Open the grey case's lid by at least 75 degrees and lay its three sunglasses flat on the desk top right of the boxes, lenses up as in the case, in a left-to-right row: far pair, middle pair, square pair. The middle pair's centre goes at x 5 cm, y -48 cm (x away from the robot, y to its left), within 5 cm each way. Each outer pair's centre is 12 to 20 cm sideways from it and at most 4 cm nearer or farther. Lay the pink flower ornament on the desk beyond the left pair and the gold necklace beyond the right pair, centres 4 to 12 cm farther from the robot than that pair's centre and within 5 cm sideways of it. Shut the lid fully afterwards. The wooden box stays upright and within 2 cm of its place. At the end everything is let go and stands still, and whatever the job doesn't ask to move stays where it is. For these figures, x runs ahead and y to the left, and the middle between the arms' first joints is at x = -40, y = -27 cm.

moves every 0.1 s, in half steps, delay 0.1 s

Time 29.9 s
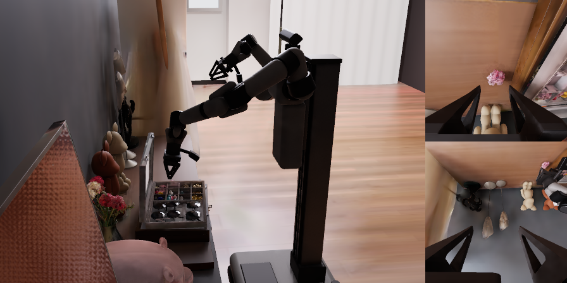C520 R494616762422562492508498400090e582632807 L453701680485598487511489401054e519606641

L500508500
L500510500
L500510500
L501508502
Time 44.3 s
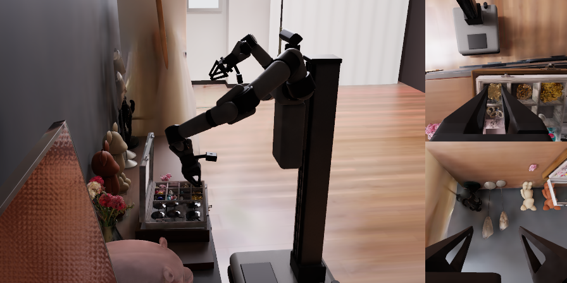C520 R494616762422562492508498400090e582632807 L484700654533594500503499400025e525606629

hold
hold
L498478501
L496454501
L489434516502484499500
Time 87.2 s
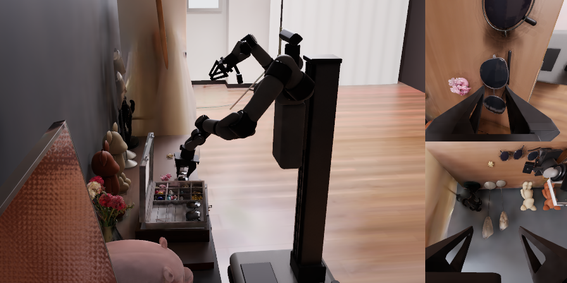C520 R494616762422562492508498400090e582632807 L465711699478597505597521515039e524631639

hold
hold
hold
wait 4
L501500502500500500517
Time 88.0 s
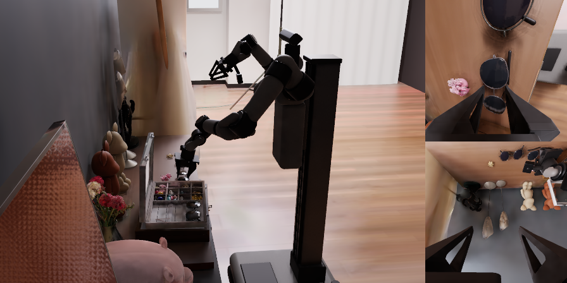C520 R494616762422562492508498400090e582632807 L465711699478597505597521515039e524631639

L501500502500500500517
L500500500500500500511
hold
hold
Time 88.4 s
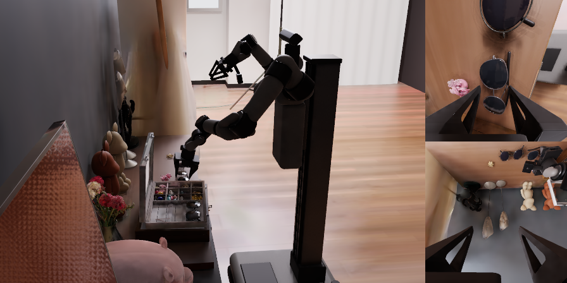C520 R494616762422562492508498400090e582632807 L465711700478597505597521514054e524631639

hold
L503482497
L508464498
L510454492
L509454489
L513442456503500497500
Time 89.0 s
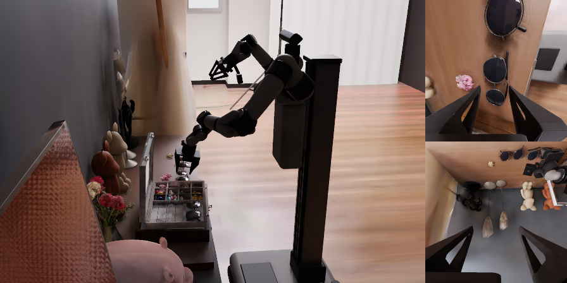C520 R494616762422562492508498400090e582632807 L466705700477597506596522514054e525627636

L511428429508502498500
L504438410508500498500
L501454413506498498500
L509466425507500496500
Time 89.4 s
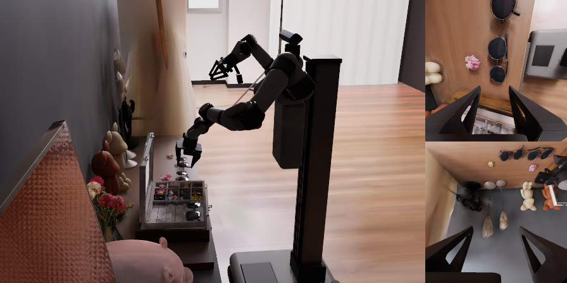C520 R494616762422562492508498400090e582632807 L468693688478597510597521513054e530618624

L507478458
L502486449506500498500
L509492443510504497500
L513494416510502497500
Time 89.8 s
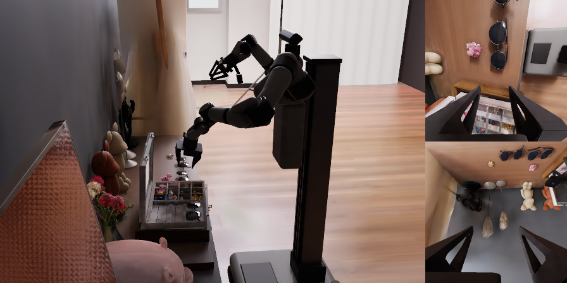C520 R494616762422562492508498400090e582632807 L470690678479597516598519512054e537612616

L510500434505498496500
L512500441507500496500
L512496446511504496500
L513498418510502497500
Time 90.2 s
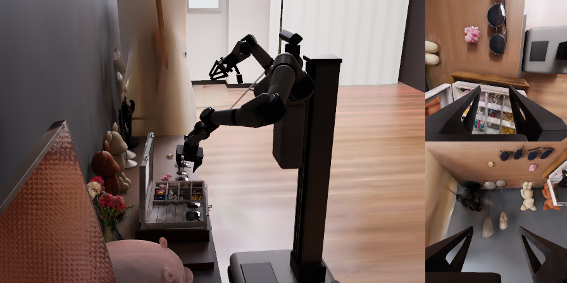C520 R494616762422562492508498400090e582632807 L471689666481596522598517510054e546607609

L511502436505498496500
L512502439507500496500
L510498440510504497500
L509498419510502497500
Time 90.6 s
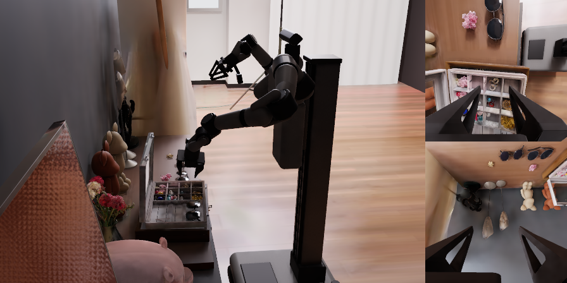C520 R494616762422562492508498400090e582632807 L473689655483594529598515508054e553603605

L510502434505498496500
L511500444507500496500
L513498443511502496500
L511498423510502497500
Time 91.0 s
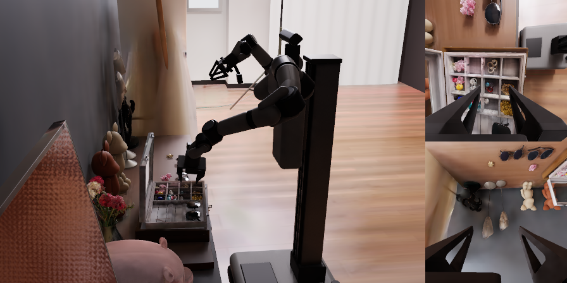C520 R494616762422562492508498400090e582632807 L475689642485593534599514508054e559601603

L512502433505500496500
L510500446507500496500
L509496444510504497500
L510498427510502497500
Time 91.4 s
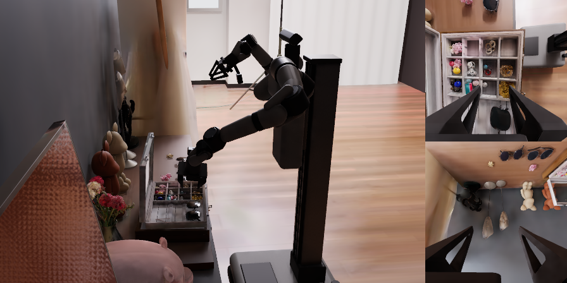C520 R494616762422562492508498400090e582632807 L477690630487591540599511506054e561600602

L510500440507500496500
L510500446508502498500
L509496443510504499500
L509498430510502497500
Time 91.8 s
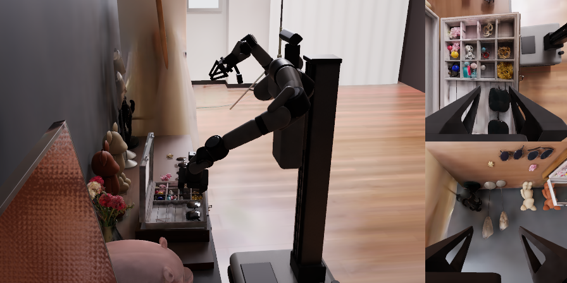C520 R494616762422562492508498400090e582632807 L479690617489589545599510505054e562601601

L509502449507500496500
L506500467508502498500
L503498476510504499500
L500498468508502499500
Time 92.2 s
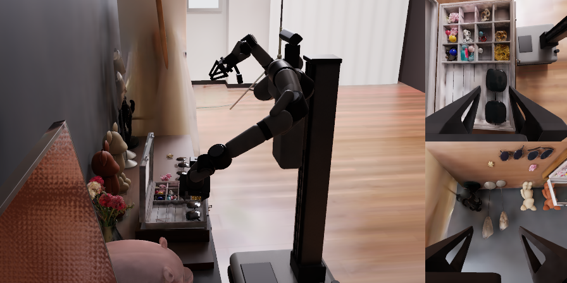C520 R494616762422562492508498400090e582632807 L481690606491587549600508504054e561604601

L504500473
L501500485
L498498488504502501500
L498496488
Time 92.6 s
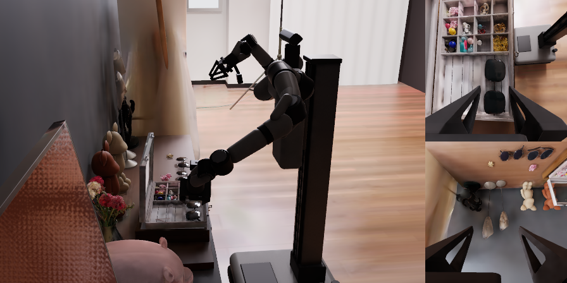C520 R494616762422562492508498400090e582632807 L481690600492586551600507504054e560607601

L499496492504500499500
L499496496
L496496495504502501500
L498496492
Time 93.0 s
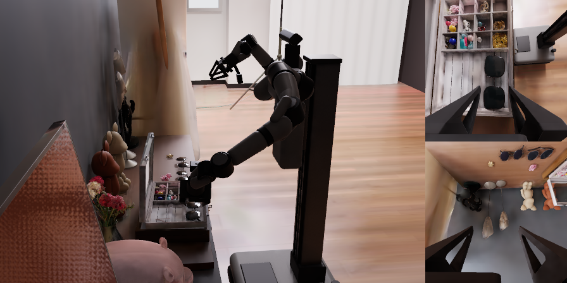C520 R494616762422562492508498400090e582632807 L482690598493585552600506504054e559609601

L500498494
hold
L496496501
L494494502
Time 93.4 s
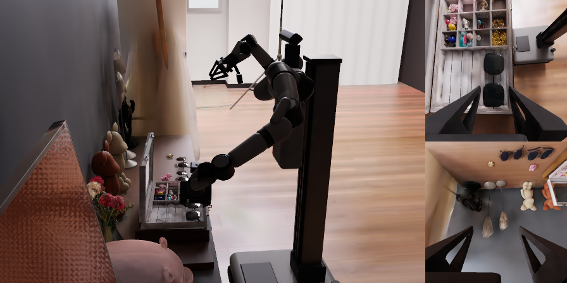C520 R494616762422562492508498400090e582632807 L482690597493585553600506503054e558610602

L496494501
L497496503
L497496503
L497496503
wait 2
L499502503500500500495
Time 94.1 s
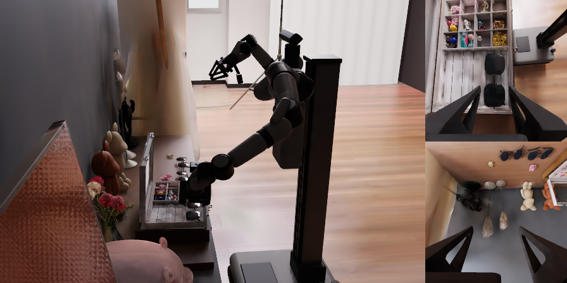C520 R494616762422562492508498400090e582632807 L482690597493584553600507503054e558610602

L497506505500500500495
L499510504500500500495
L499510504
L501510502
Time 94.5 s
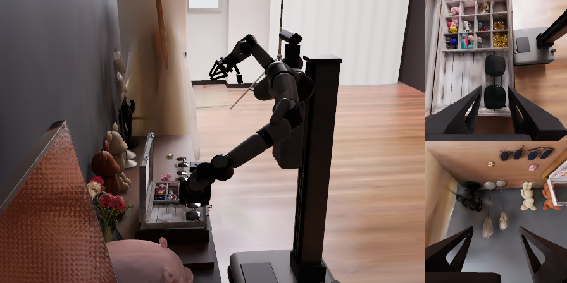C520 R494616762422562492508498400090e582632807 L482690598493584554600506503049e558611602

L499510503
L497512503
L499510503
L499510503
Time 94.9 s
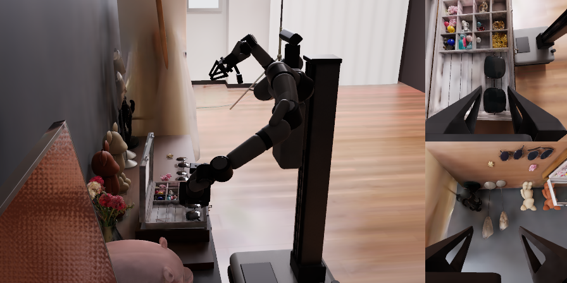C520 R494616762422562492508498400090e582632807 L481692599494584554600506502049e557612602

L498510501
L499512503
L499510503
L501510502
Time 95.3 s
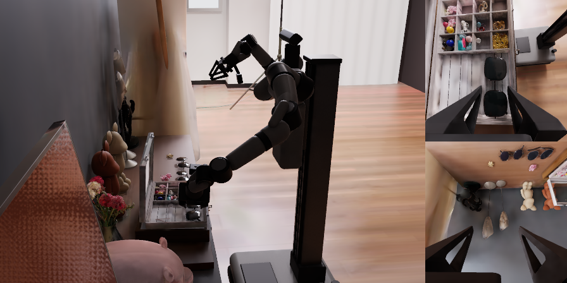C520 R494616762422562492508498400090e582632807 L481693600493584554600507502049e557612602

L501512502
L501514502
L501512502
L501512504
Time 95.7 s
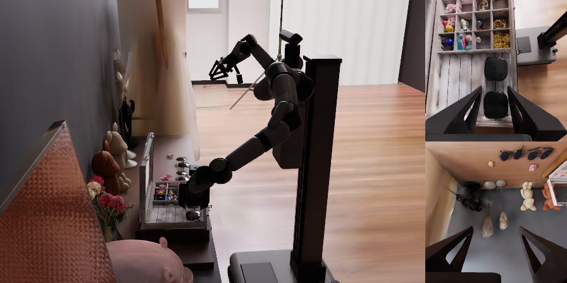C520 R494616762422562492508498400090e582632807 L481694600493584554600507502049e557613602

L501512502
L501514504
L501514504
L503514503
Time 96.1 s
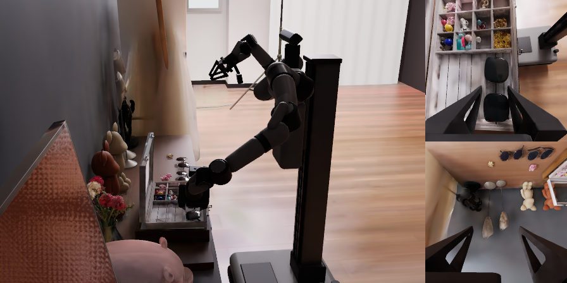C520 R494616762422562492508498400090e582632807 L480695601492584554600507503049e556614602

L501514504
L501514504
L502514506
L503510501
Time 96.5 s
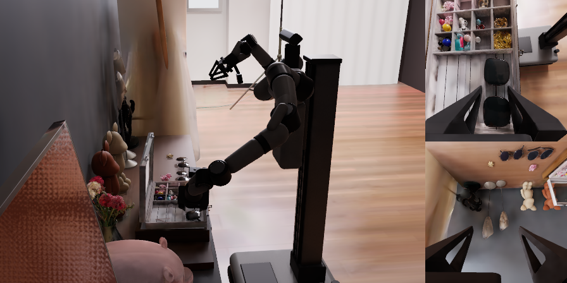C520 R494616762422562492508498400090e582632807 L480697602492584554600507503049e556614603

L504508499
L504506499
L502506499
L504506499
L503504501
hold
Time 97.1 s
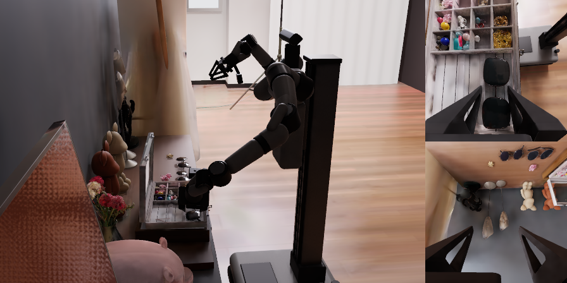C520 R494616762422562492508498400090e582632807 L480698602493584554600507503049e556615603

hold
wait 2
L500500500500500500495
L500500500500500500495
L500500500500500500492
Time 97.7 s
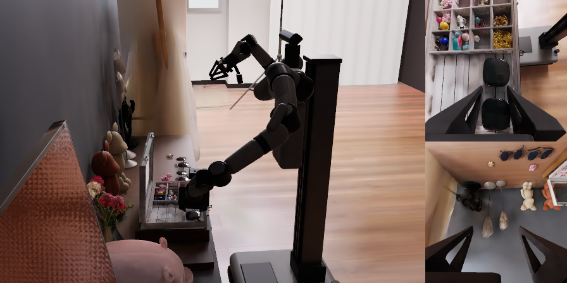C520 R494616762422562492508498400090e582632807 L480698602493584554600507503046e556615603

L500500500500500500492
L500500500500500500492
L500500500500500500492
L500500500500500500495
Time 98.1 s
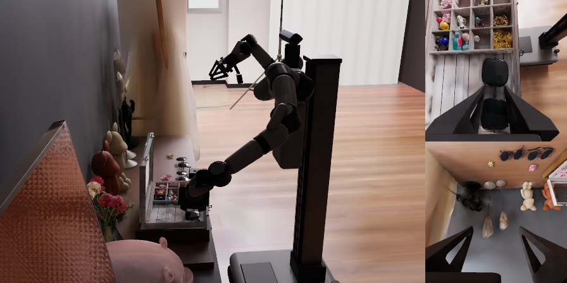C520 R494616762422562492508498400090e582632807 L480698602493584554600507503038e556615603

L500500500500500500495
L500500500500500500506
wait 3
L499478498
L500454500
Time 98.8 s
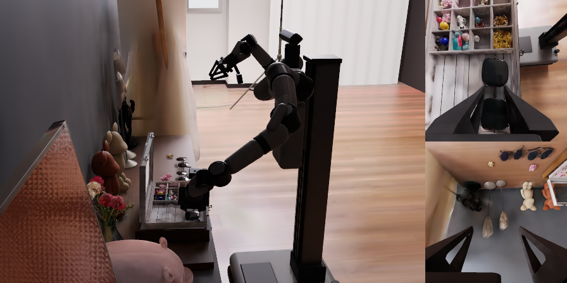C520 R494616762422562492508498400090e582632807 L480698602493584554600507503038e557614602

L498438501
L494432502
L495458531
L494480559500498500500
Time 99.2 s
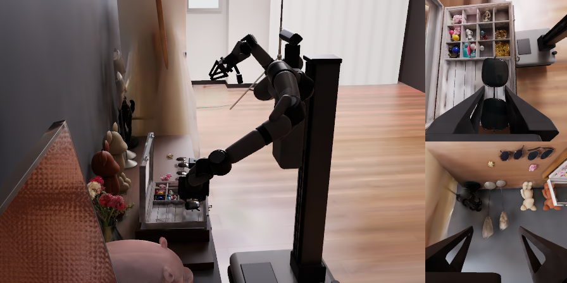C520 R494616762422562492508498400090e582632807 L480688604493584553600507503038e559607601

L489486575
L493488544
L491488537
L490494547500496500500
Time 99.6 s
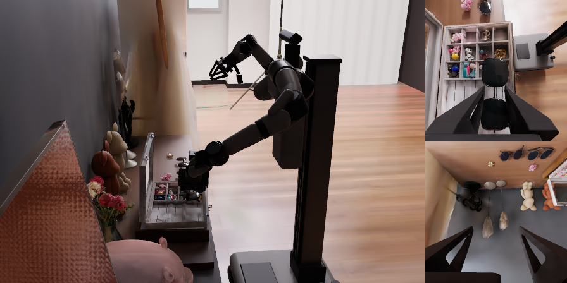C520 R494616762422562492508498400090e582632807 L480687616493584554600506503038e561603601

L489496575
L490496554
L489494550501498502500
L488496559
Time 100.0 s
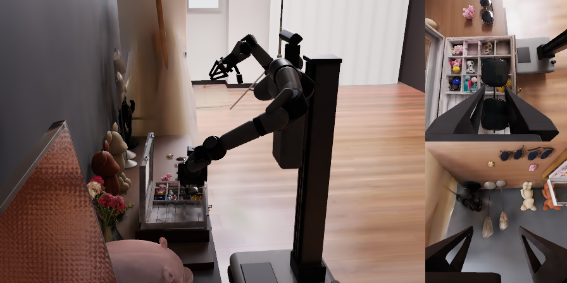C520 R494616762422562492508498400090e582632807 L478687627492584554600506505038e561602602

L489496575
L490494552
L490494552501500502500
L488498561
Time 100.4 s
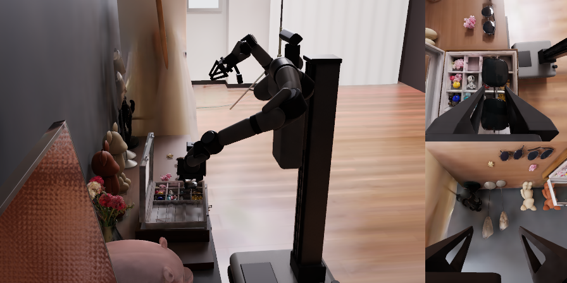C520 R494616762422562492508498400090e582632807 L477687639492584554600506506038e559602602

L489498577501498502500
L490494558
L491496551
L490498558
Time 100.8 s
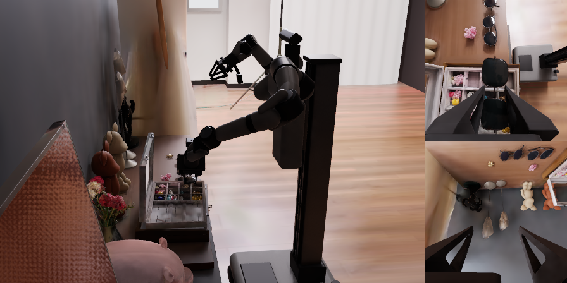C520 R494616762422562492508498400090e582632807 L475688650490584553599506508038e557604603

L490498579
L491494562
L490494554501500502500
L490498558
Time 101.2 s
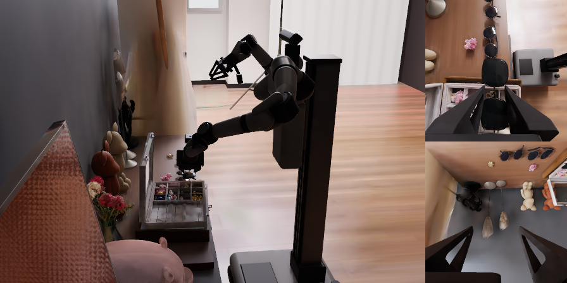C520 R494616762422562492508498400090e582632807 L474688662490584553599506508038e553606605

L490498579503498501500
L491494562
L493496555
L490498560
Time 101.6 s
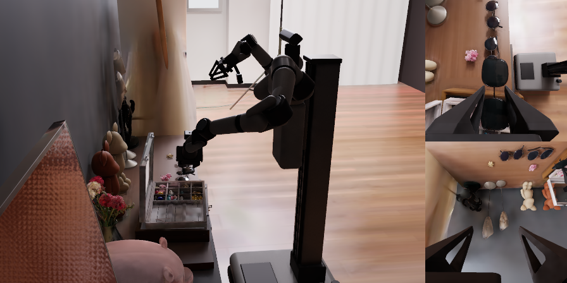C520 R494616762422562492508498400090e582632807 L473688673489584553599507510038e549610607

L491498581500498500500
L493494561
L494492559
L491496562
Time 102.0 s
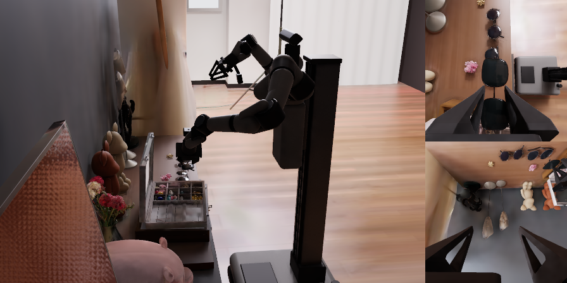C520 R494616762422562492508498400090e582632807 L471688685488584552599507511038e543614611

L491498583504500501500
L495496561
L494498552502498499500
L493504557
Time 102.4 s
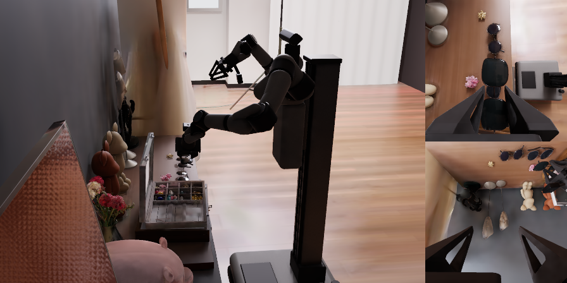C520 R494616762422562492508498400090e582632807 L469688697487584553599508511038e538618616

L493500582
L497498562
L495498556502498499500
L491506557
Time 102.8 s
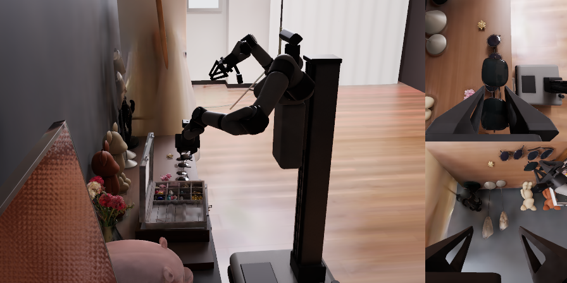C520 R494616762422562492508498400090e582632807 L468688708487584553599508512038e532622623

L495502582
L500496563
L496496558
L489504556500496500500e479530547
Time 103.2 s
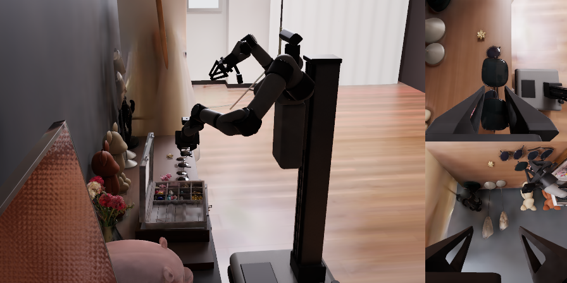C520 R494616762422562492508498400090e582632807 L467688720487584553599507513038e527626631

L492500578e476534561
L500494563
L491492556
L485500557500496500500
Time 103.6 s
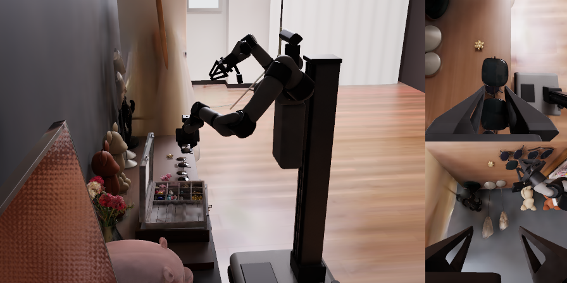C520 R494616762422562492508498400090e582632807 L467690732487584553599507514038e523631640

L487498578
L495490563
L494492559503500501500
L490502558
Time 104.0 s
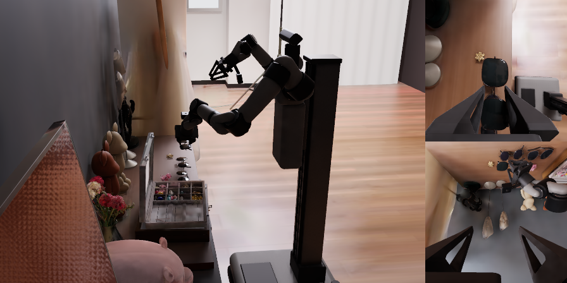C520 R494616762422562492508498400090e582632807 L465689743486584553599507515038e520633650

L491500576500496500500
L497492562
L497490562
L490502560
